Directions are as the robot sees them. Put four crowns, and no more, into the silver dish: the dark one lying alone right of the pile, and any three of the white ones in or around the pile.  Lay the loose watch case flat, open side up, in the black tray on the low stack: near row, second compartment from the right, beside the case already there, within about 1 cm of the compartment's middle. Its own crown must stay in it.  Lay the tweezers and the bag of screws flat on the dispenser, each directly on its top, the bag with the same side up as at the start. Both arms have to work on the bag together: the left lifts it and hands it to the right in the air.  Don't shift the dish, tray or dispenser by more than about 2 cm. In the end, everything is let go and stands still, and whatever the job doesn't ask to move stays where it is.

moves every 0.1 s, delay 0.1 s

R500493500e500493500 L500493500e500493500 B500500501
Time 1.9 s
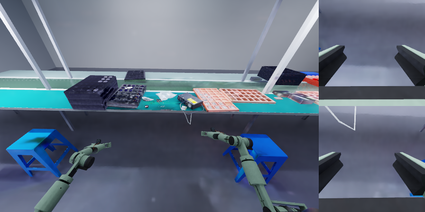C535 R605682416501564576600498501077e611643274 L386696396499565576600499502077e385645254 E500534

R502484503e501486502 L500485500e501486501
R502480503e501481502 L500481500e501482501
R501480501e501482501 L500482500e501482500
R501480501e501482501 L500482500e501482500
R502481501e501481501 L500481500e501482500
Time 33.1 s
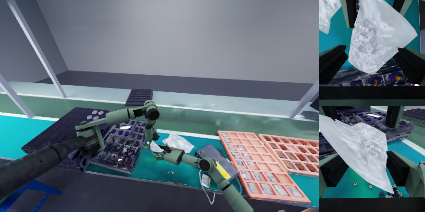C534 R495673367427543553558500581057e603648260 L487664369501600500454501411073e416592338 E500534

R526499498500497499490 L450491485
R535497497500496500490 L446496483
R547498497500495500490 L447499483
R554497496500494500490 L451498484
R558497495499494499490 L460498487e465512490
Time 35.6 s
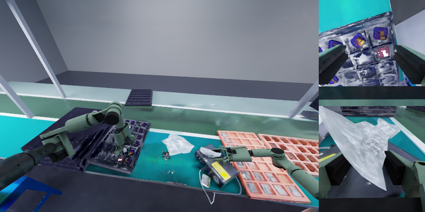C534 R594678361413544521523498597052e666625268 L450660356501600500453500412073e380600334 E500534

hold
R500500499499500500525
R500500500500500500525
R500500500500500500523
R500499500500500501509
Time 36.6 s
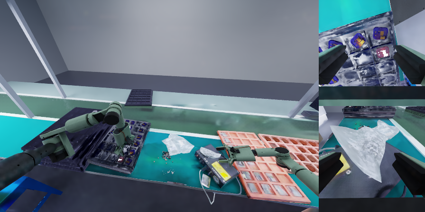C534 R599674359412543521523499597076e669622267 L450660356501600500453500412073e380600334 E500534

R509463496
R489474491499499493495
R473487487498499488495
R459498482497498483489e507491499
R452504479497497480493e504495512
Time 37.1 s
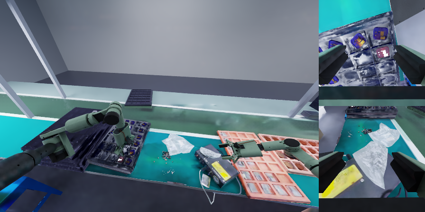C534 R595662354418555518522500598070e677615265 L450660356501600500453500412073e380600334 E500534

R449504479498496479489
R449504479498496479494
R449503481498496479489
R449503482498496479493
R446502482498496479488
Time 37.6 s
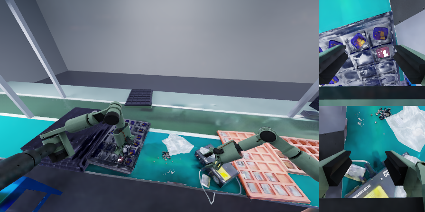C534 R568665341445583510518500598052e669616284 L450660356501600500453500412073e380600334 E500534

R445501481498496479494
R445500481498496480490
R444501480497496480494
R445507480497496480489
R446511480497496481494
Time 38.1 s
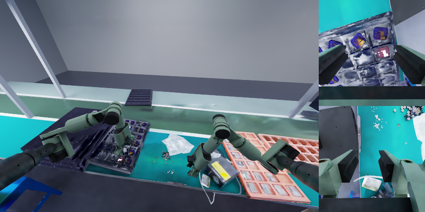C534 R541669329481598503513500599034e625625317 L449660356501600500453500412073e380600334 E500534

R462523485497497486494
R476534490498498491500e463509490
R490536495499499496500e488512484
R496533496
R501523499
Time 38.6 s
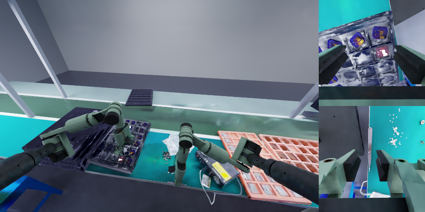C534 R527683323499600500510500600027e598628319 L450660356501600500453500412073e380600334 E500534

R501514499
R501506500
R501501500
hold
hold
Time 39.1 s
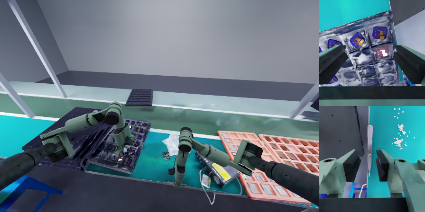C534 R527688323499600499510501600027e600630317 L450660356501600500453500412073e380600334 E500534

R501506500500501500500
R502513501500502499500
R502515501
R501515501
R501510500
R501506499
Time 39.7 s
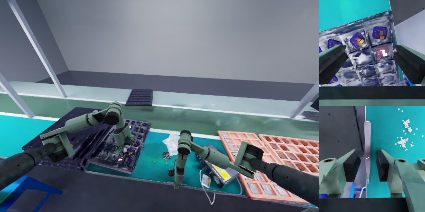C534 R527695323500600499512501599027e601631315 L450660356501600500453500412073e380600334 E500534

R500502500
hold
hold
hold
R500500500500500500474
R500500500500500500474
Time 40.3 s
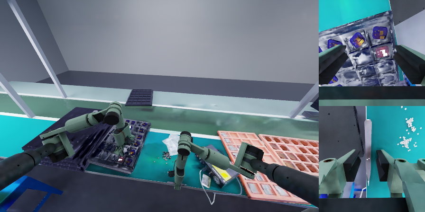C534 R527696324500600500512500599021e602631314 L450660356501600500453500412073e380600334 E500534

R500499500500501500485
R500499499500501500493
R500500499500500500493
R500500499500500500493
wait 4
R500493499
R500487499
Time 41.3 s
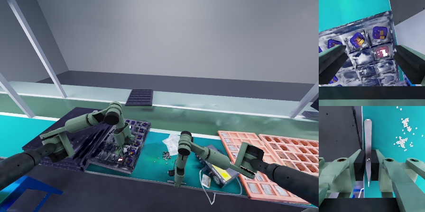C534 R528696324500600500512500599009e602631315 L450660356501600500453500412073e380600334 E500534

R500472499
R500458500
R506452502500498500493
R513452502500497500493
R533468504500493500493
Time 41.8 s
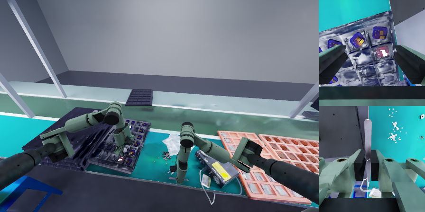C534 R530678323501600499510501600009e601627319 L450660356501600500453500412073e380600334 E500534

R549484506500489500493
R559494507500489500493e556497496
R561499506500488500493e561496490
R562501505500488500492
R562500506500488500492
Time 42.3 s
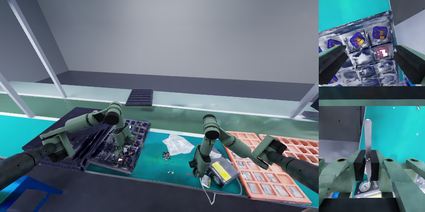C534 R557671327500600500489500599009e624623321 L450660356501600500453500412073e380600334 E500534

R563500506500488499492
R563501506500489499492
R562501506500489500492
R562500506500489500492
R556502505500490499492e549477468
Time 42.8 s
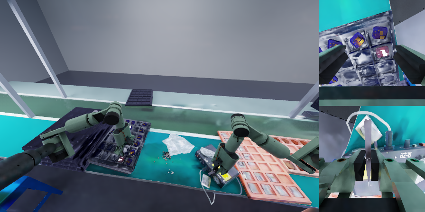C534 R588672331500600500465500594009e657613311 L450660356501600500453500412073e380600334 E500534

R549505504499491499492e539480469
R530514502499495500492
R515521501
R505518499
R502513499
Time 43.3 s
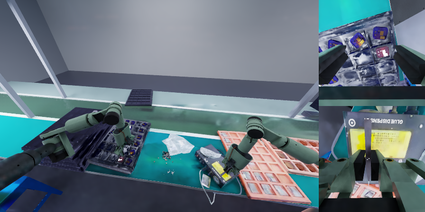C534 R605678333500600500455500589009e673606300 L450660356501600500453500412073e380600334 E500534

R500506500
hold
hold
hold
R500500500500500500514
R500500500500500500512
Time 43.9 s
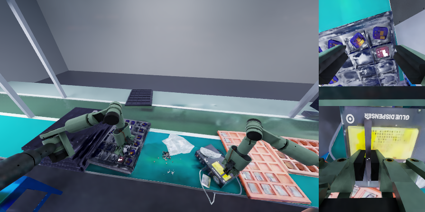C534 R605681333500600500455500589009e673607299 L450660356501600500453500412073e380600334 E500534

R500493500500500500511
R500487500
R494481502500504500500
R487477504500508500500
R469486510501517500500
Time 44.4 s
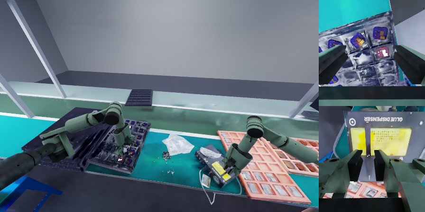C534 R604675333501600499459501591020e670607302 L450660356501600500453500412073e380600334 E500534

R455496514501526500500
R446500515500529501500
R444501516500530501500
R443502516500531500500e434527520
R443502516500531500500e433523516
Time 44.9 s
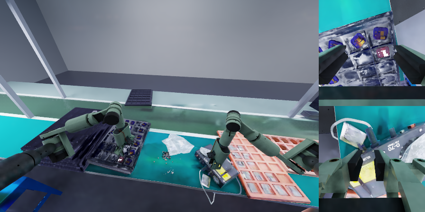C534 R580673340500600500510500600020e645619314 L450660356501600500453500412073e380600334 E500534

R443502516500531500500
R444502516500531500500
R444502516500530500500
R444502515500530500500
R444502515501531500500
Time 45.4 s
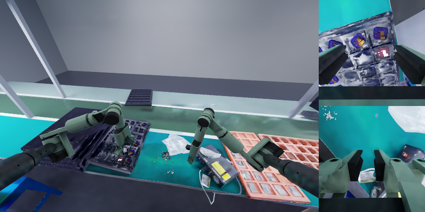C534 R550675348501600499565500576020e612626320 L450660356501600500453500412073e380600334 E500534

R444502516501531501500
R453510513500526501500
R462519510500521500500
R479527505500511500500e478506487
R493532500e493510485
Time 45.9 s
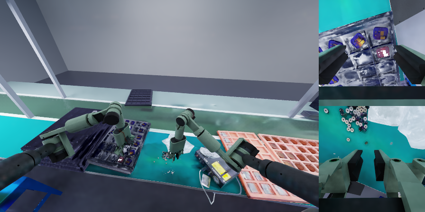C534 R527681355500600500593500537020e589626319 L449660356501600500453500411073e380600334 E500534

R499524499
R500514499
R500506500
hold
hold
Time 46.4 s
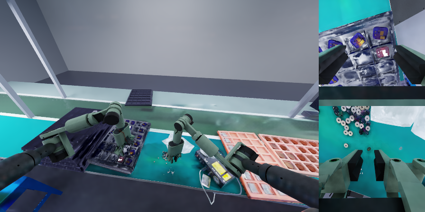C534 R526690356500600499593501536020e588629315 L450660356501600500453500412073e380600334 E500534

hold
R500505498
R501511497500501500500
R501513498
R501512499
R500508499
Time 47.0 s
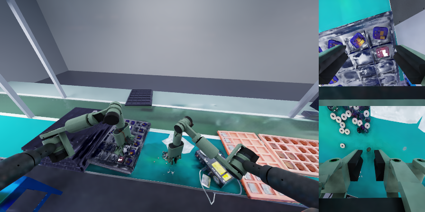C534 R526694355500600500594501535020e588630313 L450660356501600500453500412073e380600334 E500534

R500505500
R500502500
hold
hold
hold
hold
R500498500
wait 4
R500499500500500500481
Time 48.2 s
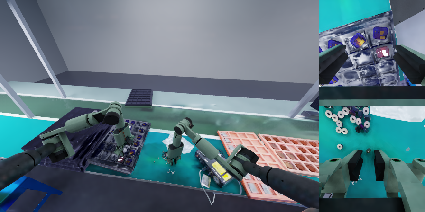C534 R526696355500600500594501535020e588631313 L450660356501600500453500412073e380600334 E500534

R500500500500500500481
R499500500500500500490
hold
hold
hold
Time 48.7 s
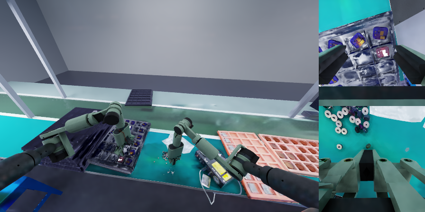C534 R526696355500600500594500535000e588630313 L450660356501600500453500412073e380600334 E500534

R500493500
R500486500
R505477498500503500500
R508469496500506500500
R525477487500516500500
R540488478500526500500
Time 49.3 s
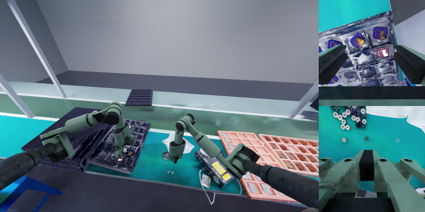C534 R529686353499600499596501527000e590631312 L449660356501600500453500411073e380600334 E500534

R549496472500530500500
R550498472500532500500
R551499471500532499500
R551499470500532499500
R551499470499532500500
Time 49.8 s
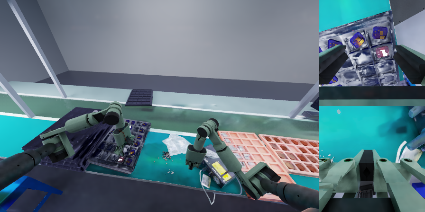C534 R554683340500600500595500470000e603640297 L450660356501600500453500412073e380600334 E500534

R550500471499532500500e517513457
R539508478500525500500e513510459
R529516483500518500500
R515521490500509500500
R505523496
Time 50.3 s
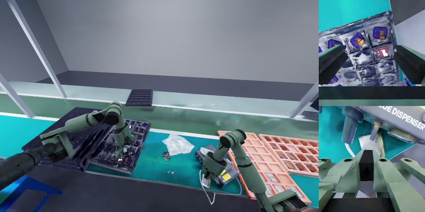C534 R575687329499600500573500431000e612646278 L450660356501600500453500412073e380600334 E500534

R501518499
R501513499
R500507500
hold
hold
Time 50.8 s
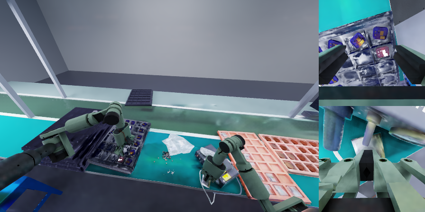C534 R575694329499600500571501430000e614646273 L450660356501600500453500412073e380600334 E500534

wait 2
R500493500
R500488500
R498477501
R496468503
R481474512500494500514
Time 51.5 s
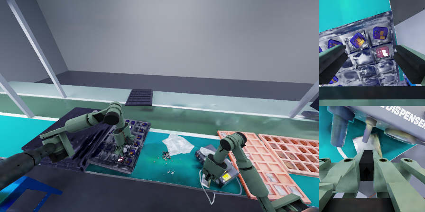C534 R576688329500600499572500430000e612646277 L450660356501600500453500412073e380600334 E500534

R468484520500490500507
R457492526500488500509
R451497529500486500500
R449499530500485500505
R450499530500485500505
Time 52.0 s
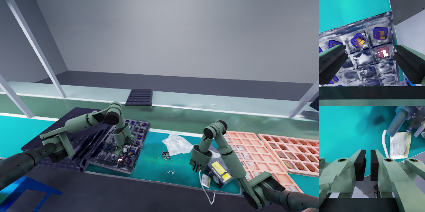C534 R556682340500600499584499446008e599641294 L450660356501600500453500412073e380600334 E500534

R450498530501485500508
R449498530501486500506
R454499527500488500507
R460500524500489500505
R474509515500492501500
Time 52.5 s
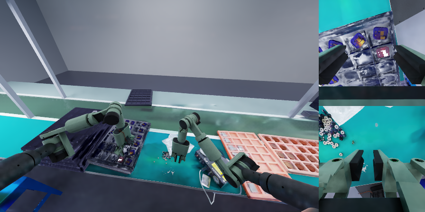C534 R530683354500600499595499469017e583632307 L450660356501600500453500412073e380600334 E500534

R486518508500496501500
R495517503
R499511501
R500505500
hold
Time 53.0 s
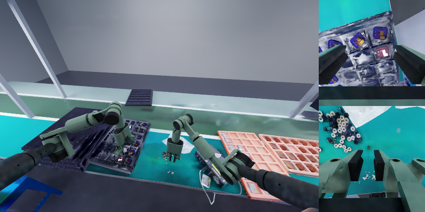C534 R524689357499600499597500474019e579630309 L450660356501600500453500412073e380600334 E500534

hold
hold
R499505500501504500500
R499511500501509500500
R500513500500507500500
R500512500500504500500
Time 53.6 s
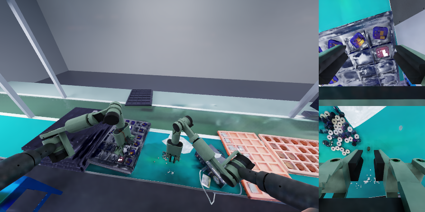C534 R524692357500600500595500468019e579631307 L450660356501600500453500412073e380600334 E500534

R500508500
R500505499e505498505
Re505498506
hold
hold
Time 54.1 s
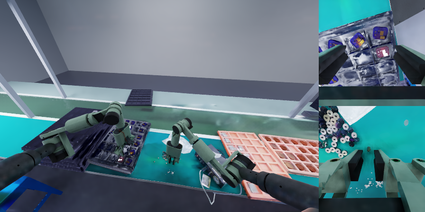C534 R524696357499600500594501465019e580632307 L450660356501600500453500412073e380600334 E500534

hold
R501499502
R502498504
R501498503
R501499502
hold
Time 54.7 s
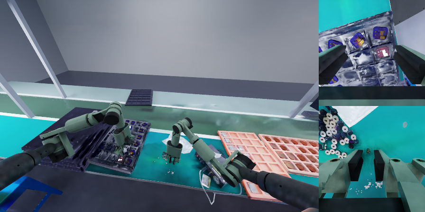C534 R524696357499600500594500465019e581632308 L450660356501600500453500412073e380600334 E500534

R500500500
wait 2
R500499500500500500482
R500499500500500500482
R500499500500500500491
hold
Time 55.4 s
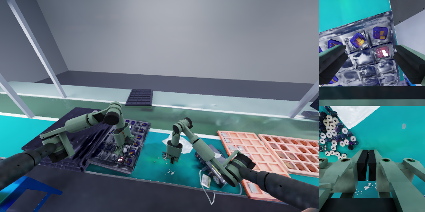C534 R525696358500600500594500465003e581632308 L450660356501600500453500412073e380600334 E500534

hold
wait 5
R500493500
R500487500
R504477498
R508469495500502500498
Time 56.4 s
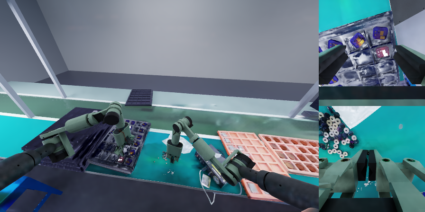C534 R525692357500600499594500465003e581632308 L450660356501600500453500412073e380600334 E500534

R525478485500506500498
R541489476500509500498
R551497469499512500498
R552498468500513500498
R554499467500512500498
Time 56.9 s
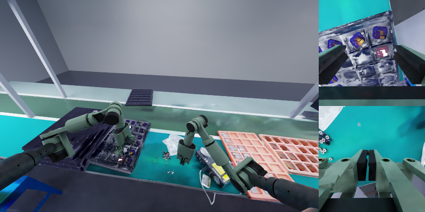C534 R543684347499600500588501452003e592637302 L450660356501600500453500412073e380600334 E500534

R554499467499512500498
R552499468499512500498
R550499469500512500498
R540508475500509499498
R530516481499507499498
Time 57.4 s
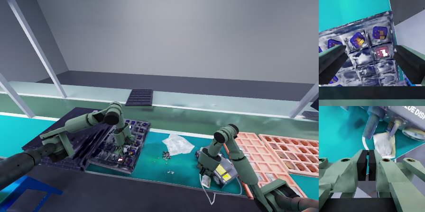C534 R570683332499600500575501434003e610644286 L450660356501600500453500412073e380600334 E500534

R515521490499504500498
R505523497
R501518499
R501513499
R501507500
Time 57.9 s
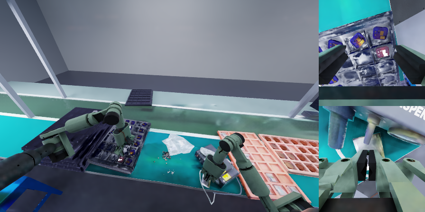C534 R575693329499600499571500430003e617646276 L450660356501600500453500412073e380600334 E500534

hold
hold
hold
R500499500500500500514
R500499500500500500513
R500500500500500500511
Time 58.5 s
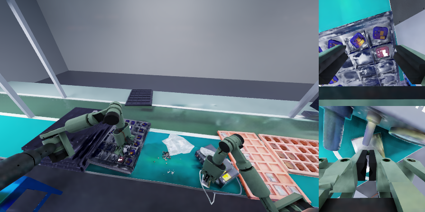C534 R575694329499600499571500430009e617646275 L450660356501600500453500412073e380600334 E500534

hold
hold
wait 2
R500494500
R500488500
R498478501
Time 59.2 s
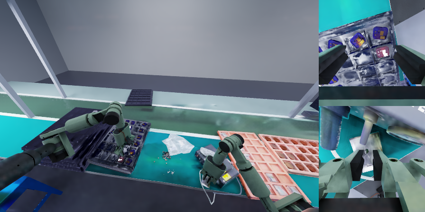C534 R576693328499600499571499430015e616646276 L450660356501600500453500412073e380600334 E500534

R496469502
R482474508
R468482514
R456491519
R449497522
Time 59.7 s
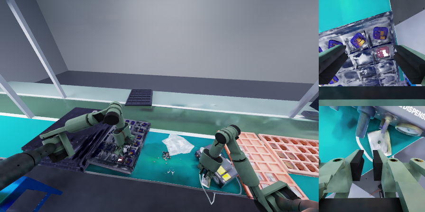C534 R567682332500600499572500430015e607644286 L450660356501600500453500412073e380600334 E500534

R446499523
R447499523
R447498522
R446498522
R447498522501499500505
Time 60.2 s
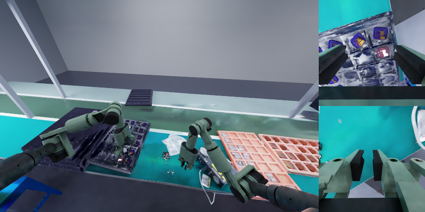C534 R539682343499600499572499430015e586638297 L450660356501600500453500412073e380600334 E500534

R447498522501499500505
R453500520501500500505
R459501517
R474510511e490488513
R486517506e502495509
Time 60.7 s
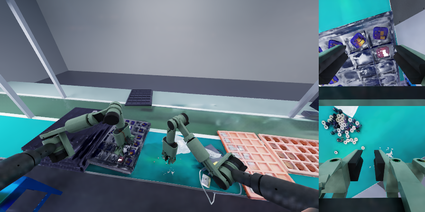C534 R515683352499600500572500431019e569629304 L450660356501600500453500412073e380600334 E500534

R496516503
R499511500
R500505500
hold
hold
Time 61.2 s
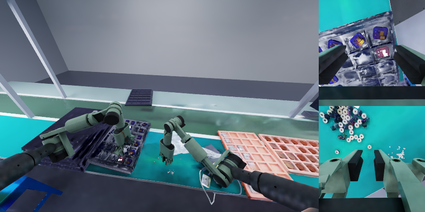C534 R512689353499600500572500431019e569629306 L450660356501600500453500412073e380600334 E500534

hold
R501505500
R502510500499500501500
R502513500
R501513500
R501508500e508499506
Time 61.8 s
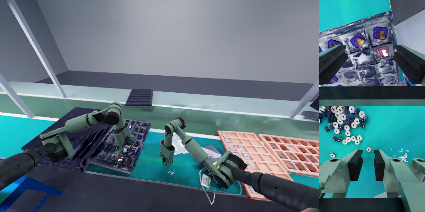C534 R513693354499600499571500430019e570629306 L450660356501600500453500412073e380600334 E500534

R501505500e509498508
R501502501
hold
hold
hold
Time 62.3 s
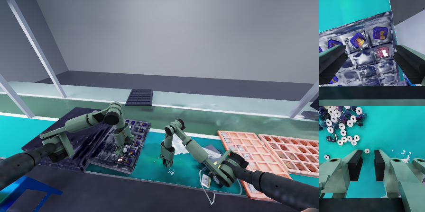C534 R513696353499600499572500431020e573630307 L450660356501600500453500412073e380600334 E500534

R500499501
R500498500
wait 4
R500499500500500500481
R500499501500500500481
R500500500500500500490
R500499500500500500495
R500499500500500500495
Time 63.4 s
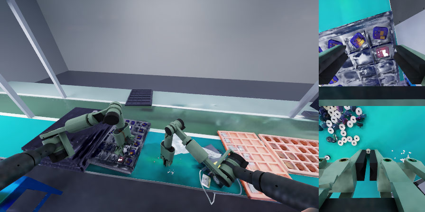C534 R513696353499600499572500430006e573629307 L450660356501600500453500412073e380600334 E500534

R499500500500500500495
R500493500
R500487500
R503477498
R507469496
R524477489e522505503
R540488481e536514495
